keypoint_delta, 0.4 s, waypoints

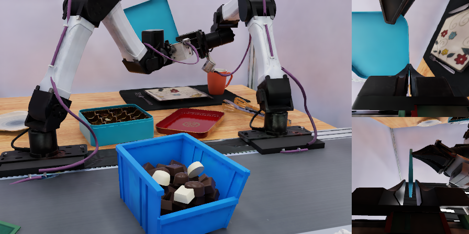R 12 108 1352, -95 28 -16, 15 -6 -99, 32. L -81 160 1318, 9 -3 100, 32 95 0, 2. Camera 354, 0 29 96, 100 0 0

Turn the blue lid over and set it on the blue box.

R500500500505498469495502531 L500500500499496500501504500
